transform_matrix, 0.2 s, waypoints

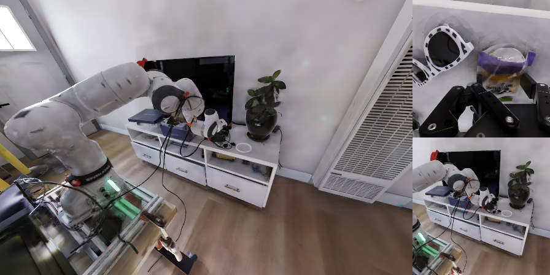R 720 -208 510, 42 4 -91, -11 99 -1, 60. Camera -98 -589 1121, 72 44 -54, 48 -87 -7
matrix: -0.900 -0.114 0.421 0.720 -0.106 0.993 0.043 -0.208 -0.423 -0.006 -0.906 0.510; gripper: 0.060

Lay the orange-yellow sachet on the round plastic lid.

matrix: -0.902 -0.115 0.416 0.717 -0.105 0.993 0.046 -0.208 -0.418 -0.003 -0.908 0.505; gripper: 0.078
